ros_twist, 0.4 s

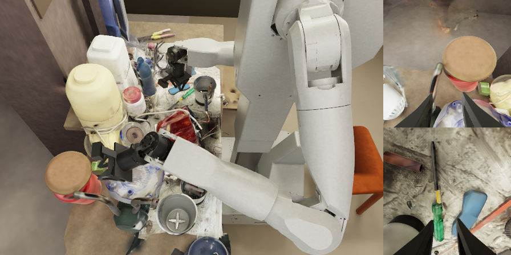R 350 -179 78, 1 6 -100, 69 -72 -4, 28. L 539 384 355, 82 11 -57, 13 -99 0, 36. Camera 270 739 1152, 1 -54 -84, -100 -2 0

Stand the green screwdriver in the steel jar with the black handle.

right_twist: {linear: {x: -0.003, y: 0.016, z: -0.008}, angular: {x: 0.05, y: 0.03, z: -0.03}}
right_gripper: {position: 0.029}
left_twist: {linear: {x: 0.000, y: 0.000, z: 0.000}, angular: {x: 0.00, y: 0.00, z: 0.00}}
left_gripper: {position: 0.036}
